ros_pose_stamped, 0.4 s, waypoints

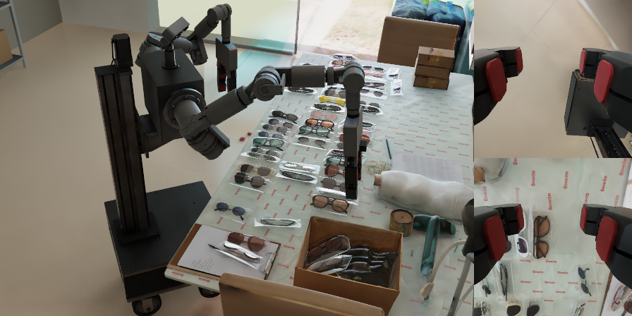R 593 -597 148, 8 -11 -99, -62 -78 3, 106. L 460 435 44, 0 0 -100, 2 -100 0, 106. Base. Head -40 40. Camera -345 -1895 1324, 29 77 -56, 94 -35 0
right_pose: {position: {x: 0.5932, y: -0.5974, z: 0.1476}, orientation: {x: 0.942, y: -0.327, z: 0.058, w: 0.038}}
right_gripper: {position: 0.1060}
left_pose: {position: {x: 0.4601, y: 0.4347, z: 0.0439}, orientation: {x: -1.000, y: -0.009, z: 0.000, w: 0.000}}
left_gripper: {position: 0.1060}
base: {forward: 0.0000, left: 0.0000, turn_left: 0.000}
head: {pan: -0.699, tilt: 0.698}

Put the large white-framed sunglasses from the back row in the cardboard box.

right_pose: {position: {x: 0.6101, y: -0.4966, z: 0.0818}, orientation: {x: 0.955, y: -0.297, z: 0.004, w: 0.007}}
right_gripper: {position: 0.1056}
left_pose: {position: {x: 0.4601, y: 0.4344, z: 0.0437}, orientation: {x: -1.000, y: -0.009, z: 0.001, w: 0.001}}
base: {forward: 0.0000, left: 0.0000, turn_left: 0.003}
head: {pan: -0.696, tilt: 0.697}
